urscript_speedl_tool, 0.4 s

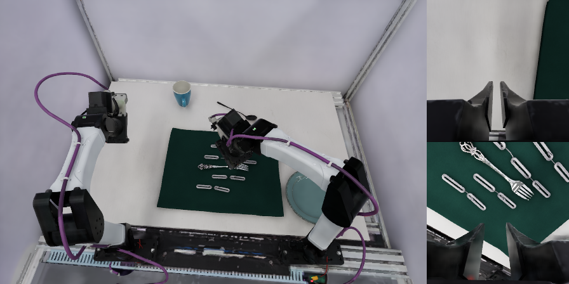R 77 780 426, -22 92 33, 82 -1 57, 32. L -302 749 500, 0 83 56, 100 0 -1, 11. Camera 930, 1 84 55, 100 -1 0

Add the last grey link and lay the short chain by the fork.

speedl(in_tool([0.001, 0.001, 0.001, 0.00, 0.00, 0.01]), a=5) # right
rq_move(39) # right
speedl(in_tool([0.000, 0.000, 0.000, 0.00, 0.00, 0.00]), a=5) # left
rq_move(103) # left
